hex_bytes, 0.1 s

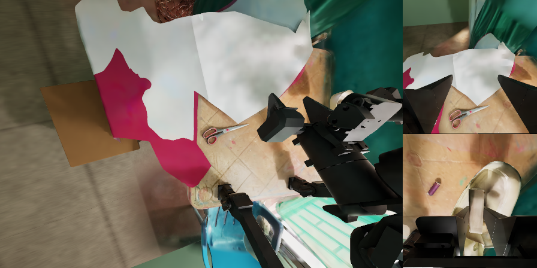R 680 345 47, 10 99 8, 71 -13 69, 22. L 251 215 51, 3 61 79, 100 -2 -2, 86. Camera 515, 25 97 -7, 97 -25 0

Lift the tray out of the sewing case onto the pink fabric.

7F08088027ED7EB80FFFF800800800800800800000
